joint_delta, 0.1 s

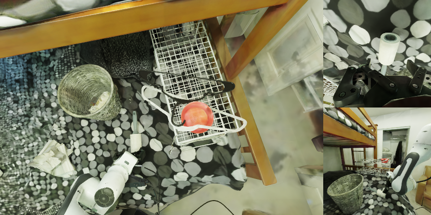R joints 4 20 16 -147 19 200 -41, 539 149 120, 49 13 -86, -56 80 -19, 88. Camera 587 14 1070, 22 13 -97, 51 -86 1

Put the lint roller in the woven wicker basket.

R497509503508492501503500
